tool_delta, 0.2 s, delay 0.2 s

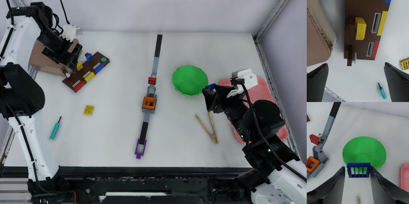R 196 492 296, -34 11 93, 94 -1 35, 35. L -353 606 476, 16 96 22, 86 -3 -50, 89. Camera 715, 1 90 44, 100 -2 0

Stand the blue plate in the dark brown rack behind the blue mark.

R500500500500500500486 L545522557498513515501
